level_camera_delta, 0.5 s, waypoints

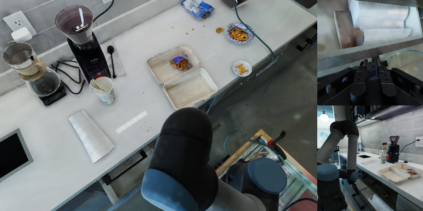R 91 1041 180, 26 85 46, 82 -45 35, 18. Camera 841, 0 90 44, 100 0 0

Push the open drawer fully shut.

R479502528508497507499
